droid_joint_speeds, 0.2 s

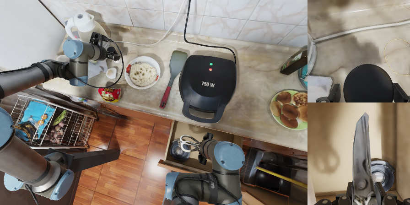R joints -77 -78 -149 -41 95 108, 304 -390 36, 1 7 -100, -100 8 0, 35. L joints -89 -119 -108 -14 85 9, 694 204 64, 49 -9 -87, -17 -99 0, 75. Camera 294 -250 814, 22 18 -96, 25 -96 -13

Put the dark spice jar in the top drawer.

[-0.10, -0.22, -0.04, 0.26, 0.00, -0.08, 1.00, 0.00, -0.01, 0.01, 0.00, 0.00, 0.00, 0.60]
